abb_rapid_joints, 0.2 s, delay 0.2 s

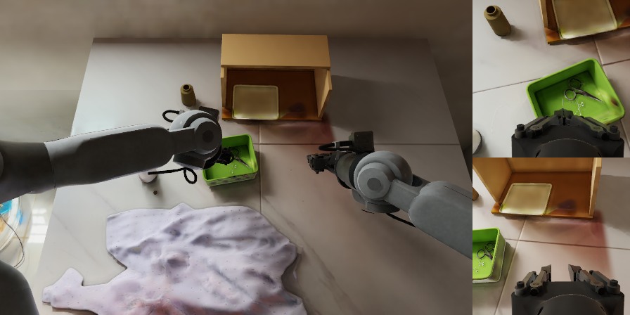R joints 42 24 -87 113 127 -25 38, 548 -210 97, 54 21 -81, 18 -98 -13, 30. L joints 133 66 -88 -93 -155 27 -50, 552 40 86, 35 -9 -93, -22 -97 0, 1. Camera 127 -9 936, 45 0 -89, 0 -100 0
T_ROB_R: MoveAbsJ [42.0,24.1,-86.7,113.1,127.3,-25.2,37.6], vmax, fine, tool0;
T_ROB_R: g_MoveTo 29.8;
T_ROB_L: MoveAbsJ [133.2,65.7,-88.1,-93.1,-154.8,26.6,-49.8], vmax, fine, tool0;
T_ROB_L: g_MoveTo 0.6;

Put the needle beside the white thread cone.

T_ROB_R: MoveAbsJ [40.5,34.4,-84.7,115.0,134.2,-17.1,46.2], vmax, fine, tool0;
T_ROB_R: g_MoveTo 32.4;
T_ROB_L: MoveAbsJ [130.7,52.1,-86.3,-106.2,-153.8,19.3,-55.5], vmax, fine, tool0;
T_ROB_L: g_MoveTo 0.0;
